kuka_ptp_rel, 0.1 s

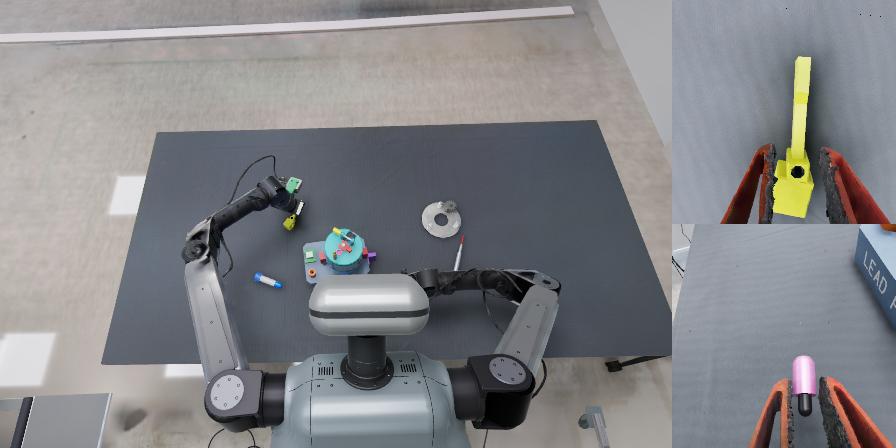R joints 3 137 -47 -35 -40 10, 248 -15 76, -6 77 -63, 97 -11 -22, 11. L joints -27 154 -106 18 66 -28, 580 201 61, 22 -11 -97, -40 -92 1, 24. Camera 23 44 1189, 40 1 -92, -3 -100 -2

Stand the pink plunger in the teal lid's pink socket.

R: PTP_REL {A1 3.48, A2 1.00, A3 -0.39, A4 3.57, A5 -1.24, A6 5.05}
R: GRIP(0.0)
L: GRIP(23.2)
